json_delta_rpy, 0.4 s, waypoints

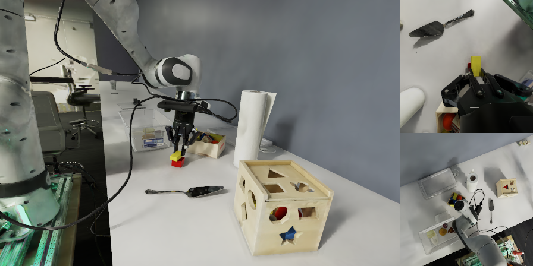R 457 7 49, -20 -18 -96, -66 75 0, 28. Camera 210 -636 350, 43 85 -31, 90 -44 5

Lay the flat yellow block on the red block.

{"arm": {"position": {"x": 1.4, "y": 0.2, "z": -0.7}, "rotation": {"roll": 0.3, "pitch": -0.1, "yaw": -0.1}, "grip": 0.00}}
